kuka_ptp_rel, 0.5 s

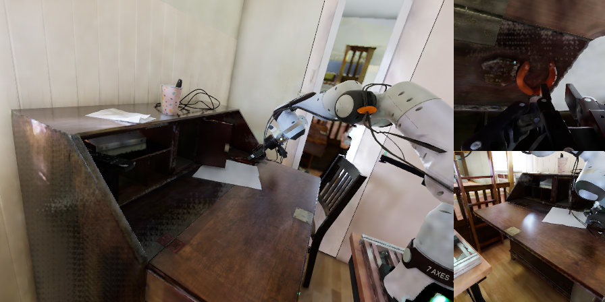R joints -50 59 0 -66 57 126 -102, 618 -532 31, 64 26 -73, -32 95 6, 24. Camera 353 587 434, 32 -89 -33, -91 -39 16

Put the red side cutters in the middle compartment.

PTP_REL {A1 0.09, A2 0.51, A3 0.02, A4 0.55, A5 -0.01, A6 0.05, A7 0.10}
GRIP(22.9)
